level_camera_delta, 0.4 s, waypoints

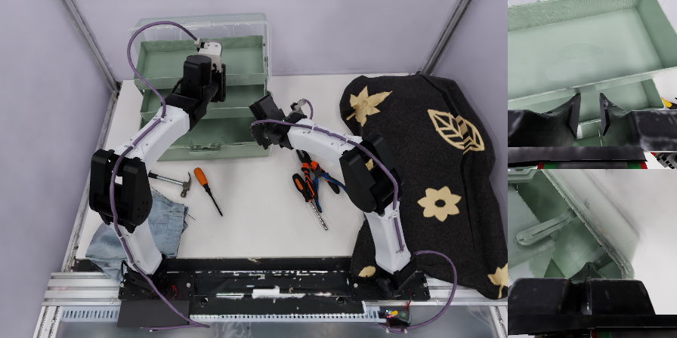R -25 847 618, -15 75 65, 50 62 -60, 0. L -135 712 695, 15 42 90, 99 2 -17, 29. Camera 948, -3 86 50, 100 4 0

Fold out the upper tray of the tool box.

R502512492496498497500 L497504519499500500501
